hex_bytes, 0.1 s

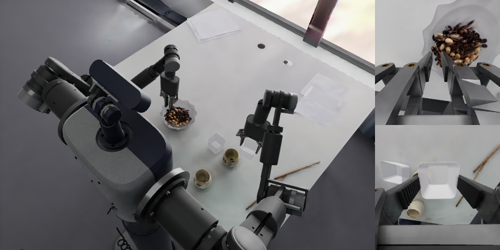R 262 1101 643, -1 100 2, 86 1 -52, 64. L -92 1157 915, -8 100 -4, 83 4 -56, 18. Camera 1240, 0 82 57, 100 0 0

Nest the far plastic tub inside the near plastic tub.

81F79A7EB80B81071B2F8800800800800800800BB1
